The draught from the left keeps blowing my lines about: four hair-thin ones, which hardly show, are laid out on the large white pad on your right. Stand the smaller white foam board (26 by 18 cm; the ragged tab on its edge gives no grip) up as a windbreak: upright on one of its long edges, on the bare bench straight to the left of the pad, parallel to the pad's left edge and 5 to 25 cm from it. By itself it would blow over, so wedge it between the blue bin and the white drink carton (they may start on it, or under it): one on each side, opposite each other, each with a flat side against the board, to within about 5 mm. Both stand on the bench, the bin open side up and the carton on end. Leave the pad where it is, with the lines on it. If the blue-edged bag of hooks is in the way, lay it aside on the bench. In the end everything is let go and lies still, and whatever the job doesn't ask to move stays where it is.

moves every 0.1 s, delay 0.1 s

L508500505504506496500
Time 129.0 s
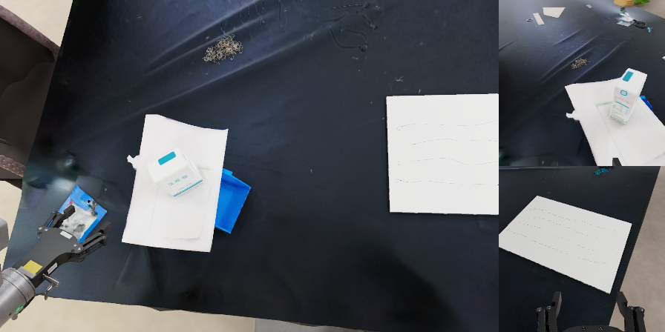C570 R611677270473561575594501533071e576649160 L399673285534558574590502457071e422647170

L516500510508512492500
L526501517513520487500e473499516
L534500523517526483500e463500527
L536505523516528482500
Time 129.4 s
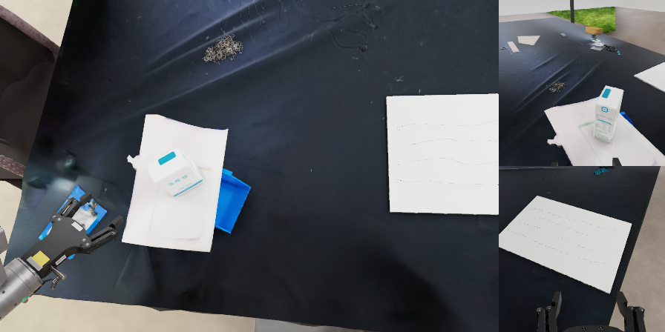C570 R611677270473561575594501533070e576649160 L409672290558540571578498438071e415647175

L536504525517528482500
L528505519513522487500e437467545
L520510511507517492500e444460546
L511509504502509497500
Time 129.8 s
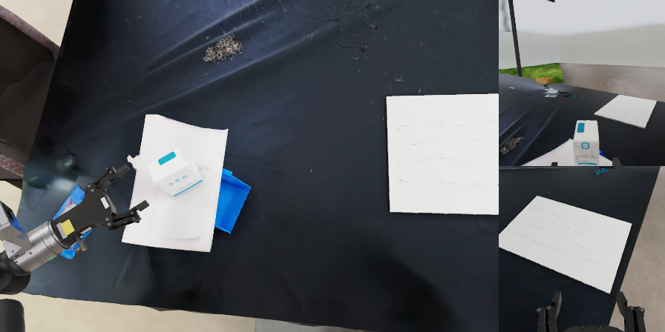C570 R611677270473561575594501533070e576649160 L422670298585506552552500415071e396641191

L503509500498503501500
hold
hold
hold
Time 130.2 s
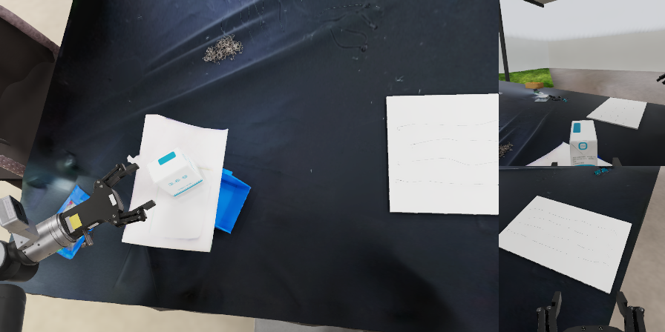C570 R611677270473561575594501533070e576649160 L424673299588505547547500412071e389636198

hold
L509500505500500500495
L518501511501500500495
L525500513501501500494e494496510
L527500514e493494511
L523501510500502500487
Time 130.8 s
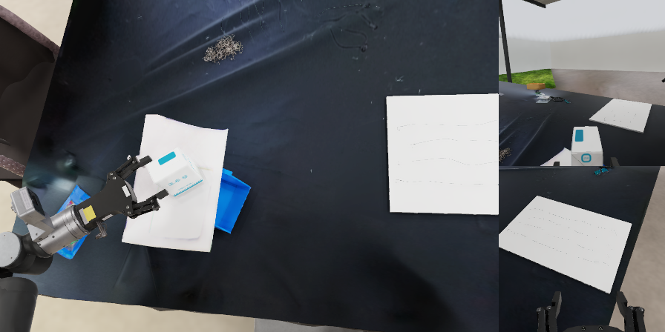C570 R611677270473561575594501533070e576649160 L431673303587505548548500413065e389636200

L518500507500502500489
L509499505500500500460
L504499501500500499460e497497502
L502500500500500500460e497496502
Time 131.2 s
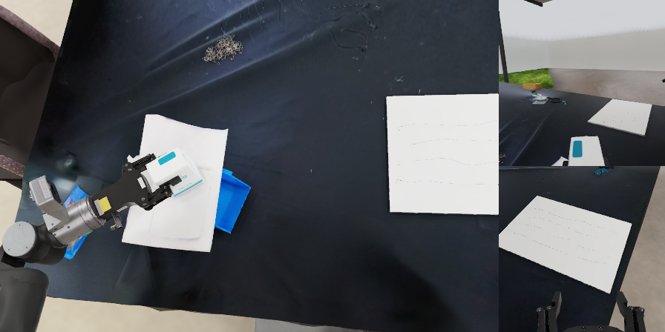C570 R611677270473561575594501533070e576649160 L436673306588505547547500412041e388635202

L501501499500501501462
L500500499500501500462
L500500500500500500463
hold
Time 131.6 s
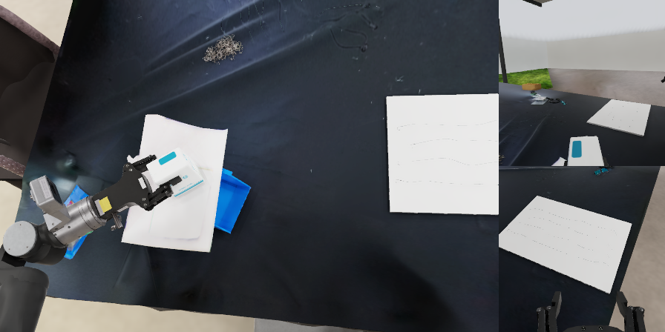C570 R611677270473561575594501533070e576649160 L436673306588505547547500412039e387635202

hold
hold
hold
L505490502500499500490
L510481504500497500490
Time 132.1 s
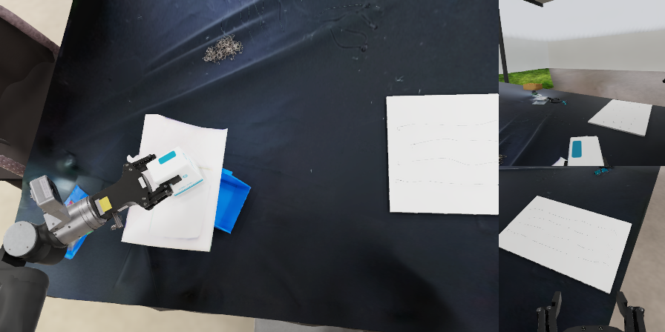C570 R611677270473561575594501533070e576649160 L437673306588505548548500412039e388634201

L525483512501484500490
L538492518500471500490
L548497514499467498490
L549497515500465497490
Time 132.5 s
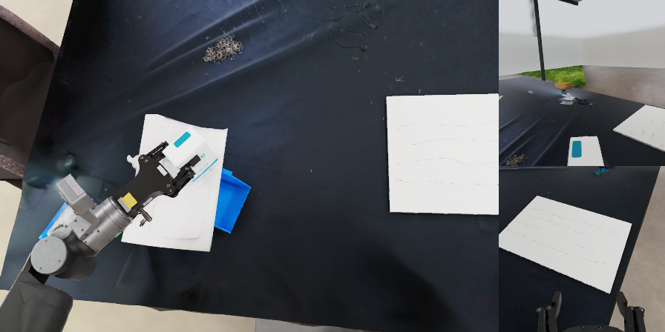C570 R611677270473561575594501533070e576649160 L447669313569507572572502431039e392635192

L553502518501465497490
L557506522502466496490
L557514524502474495490
L555525523501481495490
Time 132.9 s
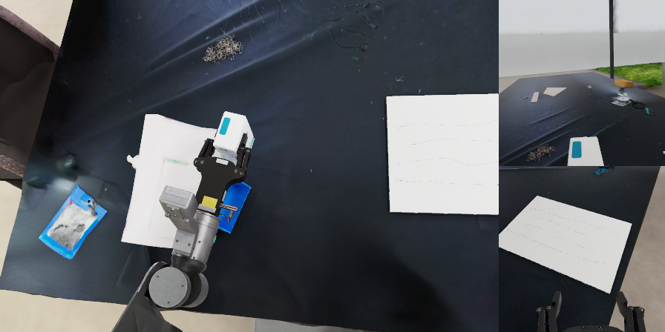C570 R611677270473561575594501533070e576649160 L466673320526506596597503474039e415653186

L543537520500486498490e566529523
L537541516500491498490e552519524
L520535509499495498490
L509526504
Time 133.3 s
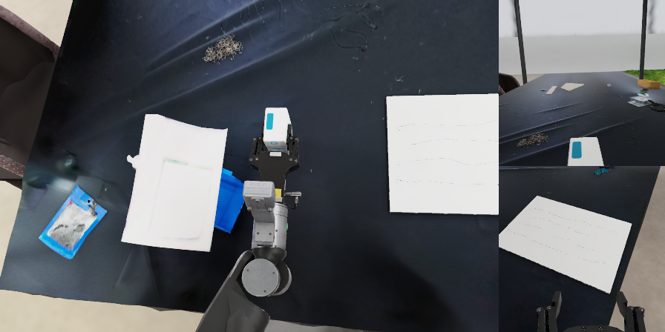C570 R611677270473561575594501533070e576649160 L482688327508505600600500492039e438665193

L501517502
L501513501e493502510
L500505501e491501508
L501503501
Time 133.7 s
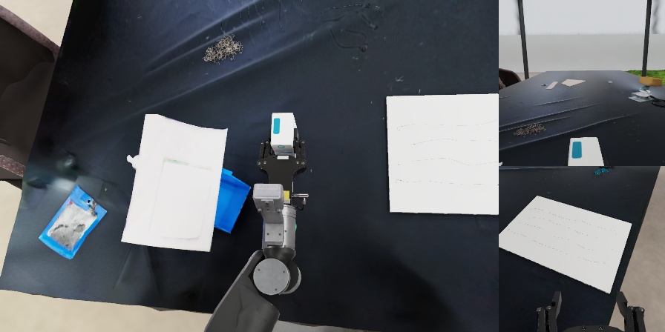C570 R611677270473561575594501533070e576649160 L483694327507505600600499494039e440666196

L500503500
L500503500
L499503499
L499503499
L499503500
L499503500
L499503500500500501520
L499503499500500501520
L499502499499500500518
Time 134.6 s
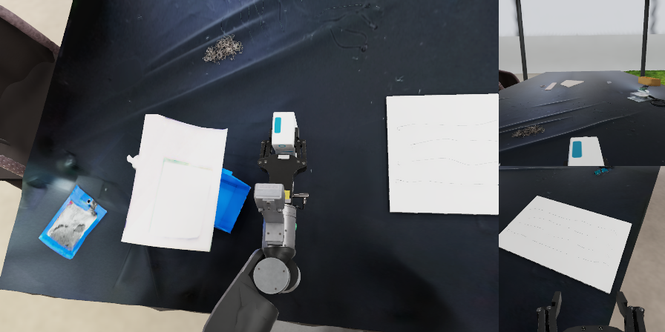C570 R611677270473561575594501533070e576649160 L483695327507505600600500493047e439667198

L500498500500500500505
hold
hold
hold
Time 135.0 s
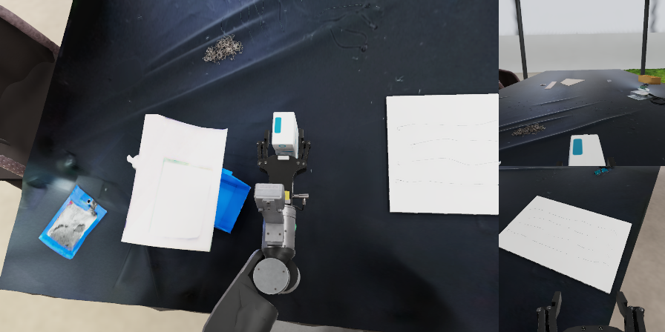C570 R611677270473561575594501533070e576649160 L483695327507505600600500493058e439666197

hold
L499495490
L499490479
L496486467500500496500
L491483462499500493500
L476480460499500484492
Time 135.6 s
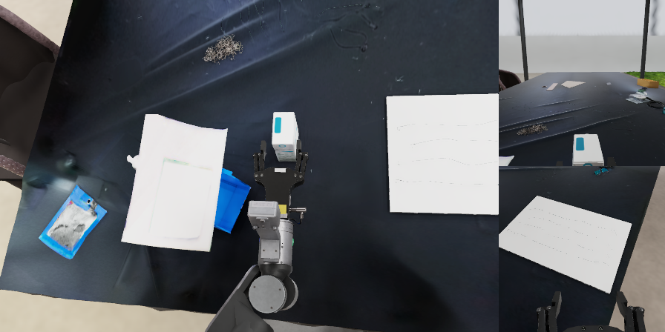C570 R611677270473561575594501533070e576649160 L481690318507505600600497493058e435663189

L464476460499500475492
L456475460499500472485
L456475460499500471489
L455478459499500471493
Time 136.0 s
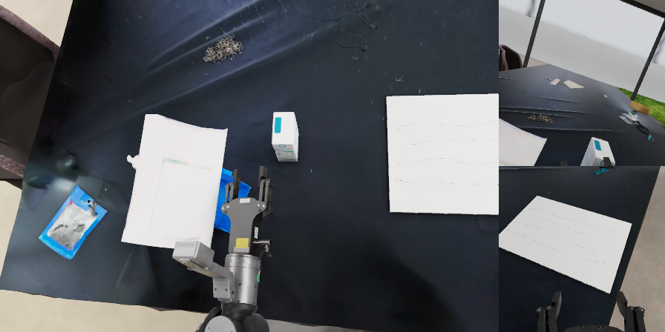C570 R611677270473561575594501533070e576649160 L466680303508504600591459494045e421650175

L455482458499500471500e457444477
L457490459498500472500e459443486
L457495460498500473500
L460502462499501475495
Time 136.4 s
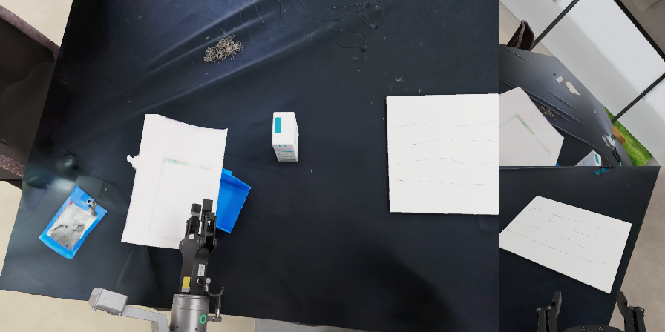C570 R611677270473561575594501533070e576649160 L447674287508502600564423496041e404630167

L461507463499501475495
L460514463498500474495
L459517465498500475500e506475485
L464530477499500478500
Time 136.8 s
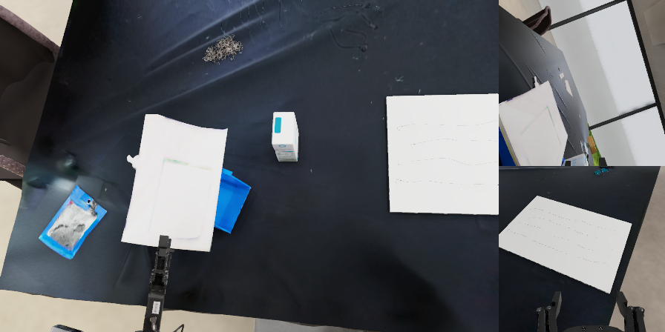C570 R611677270473561575594501533070e576649160 L432677273510500599528404497036e398615166

L468543488499499480500
L480538499499499485500
L489530504500499491500
L496515504501499496500e509517500
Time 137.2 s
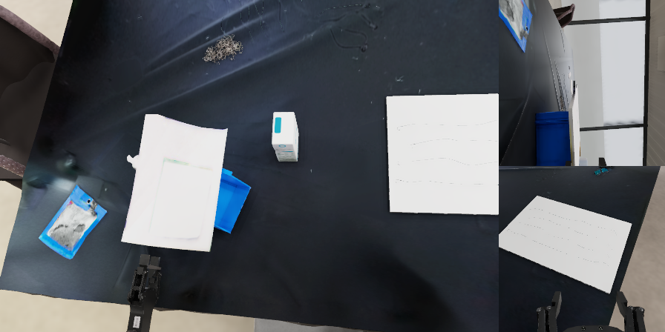C570 R611677270473561575594501533070e576649160 L421691269510500599503400500035e400619165

L499505502e507507497
hold
hold
hold
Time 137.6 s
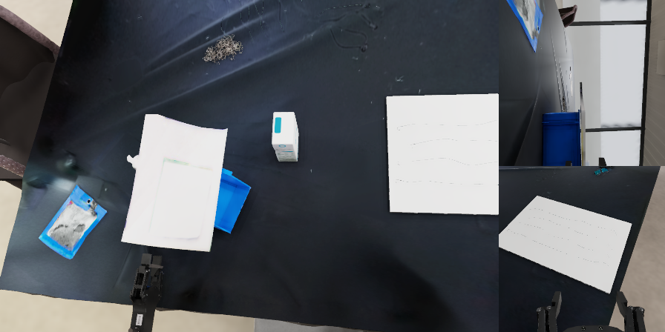C570 R611677270473561575594501533070e576649160 L420694270509500600500400500035e402623166

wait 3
L500500509
L501501517
L501500523500501499493
L502500525500501499493
L503499521501501500490
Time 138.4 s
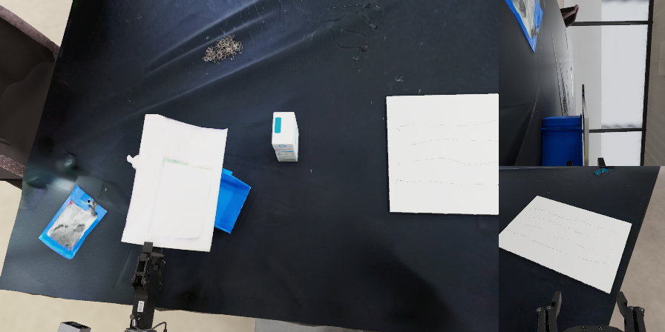C570 R611677270473561575594501533070e576649160 L420695276509501600500400501031e401626168

L502498517501500500494
L501499509500500500474
L501499503500500500477
L501500500500500500488e503501497
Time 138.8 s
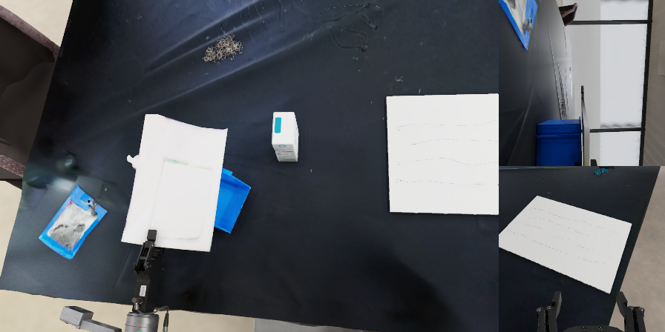C570 R611677270473561575594501533070e576649160 L421694282510500600500400500009e401629170

hold
hold
hold
hold
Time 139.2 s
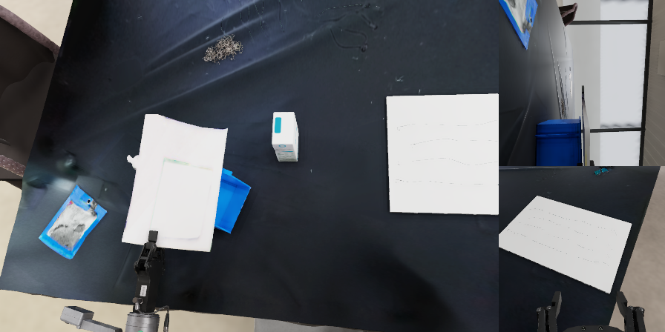C570 R611677270473561575594501533070e576649160 L421694282510500600500400500006e402628169

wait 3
L502488502500500504496
L503476503500500508496
L515466510502500518496
L527462516502500526496
L535463521503499528496
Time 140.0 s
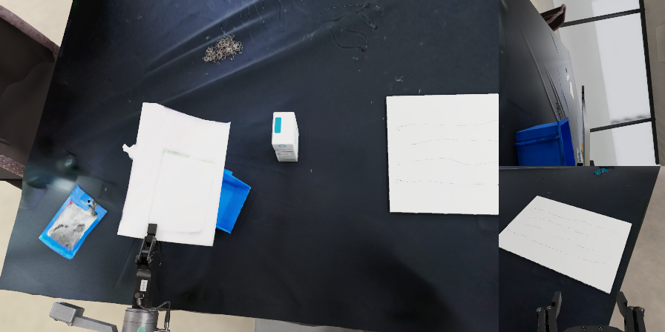C570 R611677270473561575594501533070e576649160 L425685285509501600521402499006e400625168

L538468522504499529496e499512509
L539474521504499529496e501520512
L537478520504498529496
L538485517503499529496
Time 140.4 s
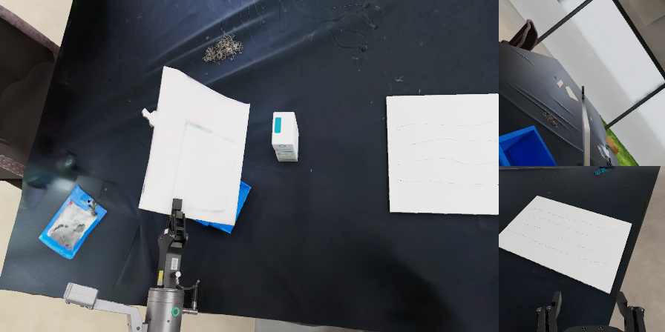C570 R611677270473561575594501533070e576649160 L440673293508499600563422494006e400630171

L537490516503499529496
L537498514503498530496e541534493
L536503513502498529496e546532494
L534508511501497529496
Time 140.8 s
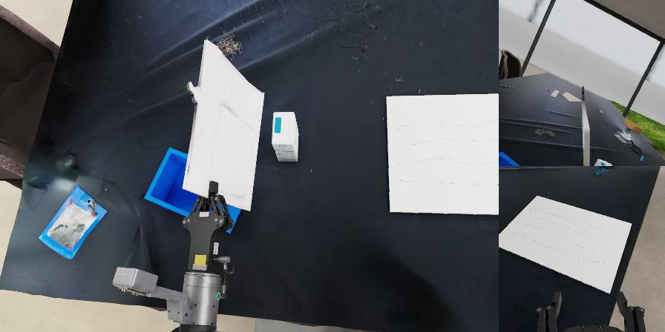C570 R611677270473561575594501533070e576649160 L456670298509497600591460491006e411641172

L535507511502498529496
L532523508501498524496
L529537505501499520496
L520536502500500513496
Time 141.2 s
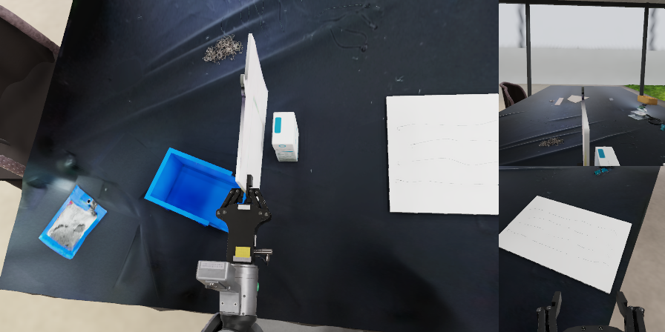C570 R611677270473561575594501533070e576649160 L470676301507496600600499493006e425651173

L512526501499500506496e518509505
L507516500500500503496e514505502
L504513500500499502496
L501507501
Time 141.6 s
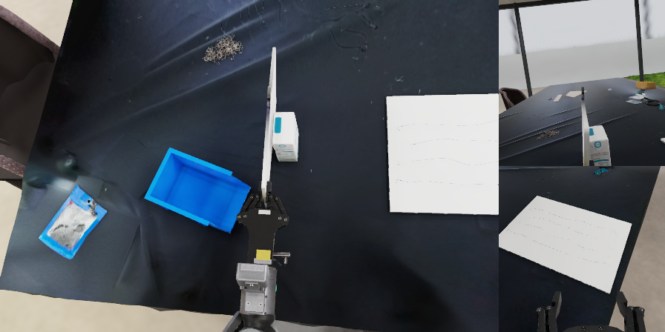C570 R611677270473561575594501533070e576649160 L475686301508497600599510493006e431655175

L500503501
L500503500
L500503500
L500503500
L500502500
L500502499
L500502499
L500502500
L500502500
L500502499500500500526
L500502499500500501526
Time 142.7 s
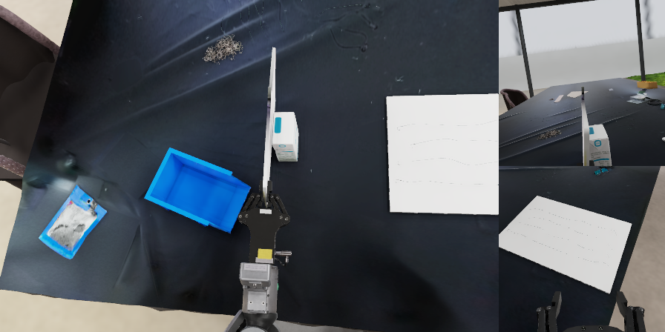C570 R611677270473561575594501533070e576649160 L475687301507496600599510493008e432656176

L500500500500500500519
L500497501
L501498500
hold
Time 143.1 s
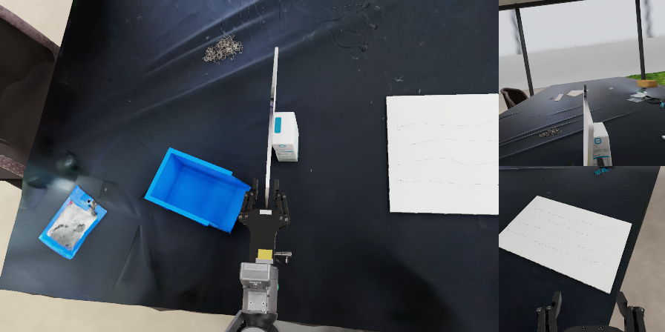C570 R611677270473561575594501533070e576649160 L475687301507497600599510493030e432655175

hold
L499497488
L497494477
L490494473498510501507
L484492475496518501507
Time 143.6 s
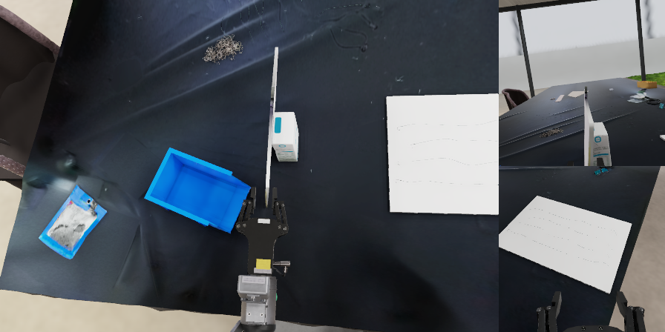C570 R611677270473561575594501533070e576649160 L474686296509497600599510491031e427651173

L473491489495528502508
L470492501494536502500
L466489509496539504508e414446555
L468490509496539504506e432445564
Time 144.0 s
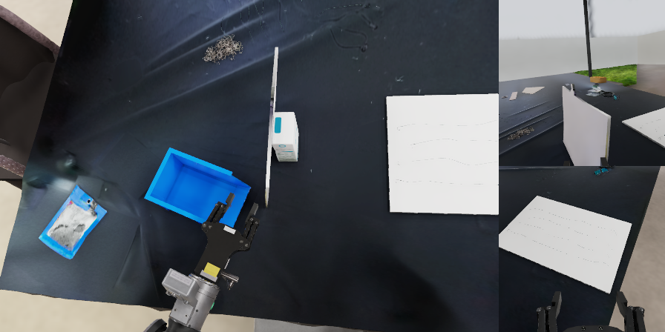C570 R611677270473561575594501533070e576649160 L464683292550505587586505450040e398635181

L467494510495538508500
L468497513495538511500
L470498517496536515500
L471501521496534518500
